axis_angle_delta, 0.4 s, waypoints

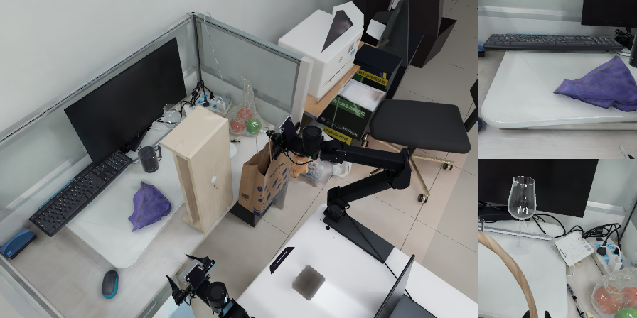R 309 -217 367, 98 9 -16, 11 -98 13, 3. L 244 309 196, 100 3 -6, 4 -100 3, 88. Camera -175 509 1330, 40 -46 -79, -75 -67 1

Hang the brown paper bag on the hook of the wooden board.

right position: -0.7 5.6 -3.1; rotation: 0.82 0.42 -0.39 1.3; gripper: 0.0
left position: 0.0 0.0 0.0
